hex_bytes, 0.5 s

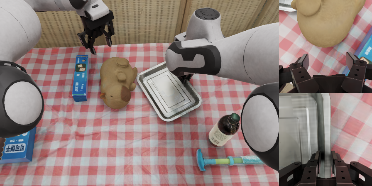R 192 735 518, 0 100 3, 89 -2 45, 17. L -147 639 597, 14 97 -18, -78 -1 -62, 62. Camera 775, 0 85 52, 100 0 0

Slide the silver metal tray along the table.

7FD802805800800800FEC800800800800800800460
